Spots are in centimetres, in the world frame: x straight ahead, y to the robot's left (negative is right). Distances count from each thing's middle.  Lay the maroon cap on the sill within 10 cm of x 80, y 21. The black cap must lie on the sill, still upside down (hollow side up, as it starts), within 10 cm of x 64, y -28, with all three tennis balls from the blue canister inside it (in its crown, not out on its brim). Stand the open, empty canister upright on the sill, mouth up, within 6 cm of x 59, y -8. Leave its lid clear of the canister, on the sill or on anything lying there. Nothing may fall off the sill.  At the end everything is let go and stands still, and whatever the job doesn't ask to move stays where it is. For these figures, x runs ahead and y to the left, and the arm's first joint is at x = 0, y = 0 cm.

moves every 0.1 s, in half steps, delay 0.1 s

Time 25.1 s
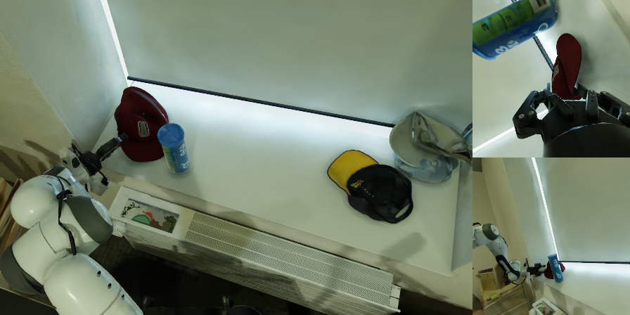C562 R403801432562521576453587514070e409700313

R461492422499506499500
R468488423499508499500
R477444429497508500500
R488402439496508502500
R504370452486510515518
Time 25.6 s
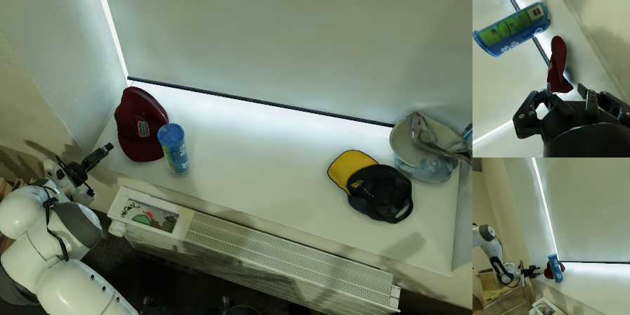C562 R393800424560521577452587514070e406698309

R516354460477510525518
R522356463466508534515
R523364464460506539506
R526376464460504542500
R526386461462502541500
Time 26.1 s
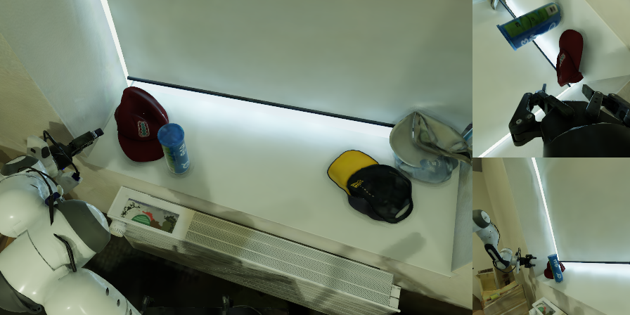C562 R392776423558540571438578507088e416679303

R536400459462500541500
R543412458463500539500
R560428457463500539500
R571438457463500539500
R584456455464498538500
